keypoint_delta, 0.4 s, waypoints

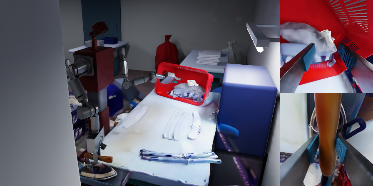R -237 809 1159, -1 100 1, -20 1 -98, 33. L 371 714 2307, 88 31 36, 47 -67 -57, 51. Camera 899, 0 34 94, 100 0 0

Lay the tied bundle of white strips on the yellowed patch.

R501500500500499505499499496 L500500500502497497498503503
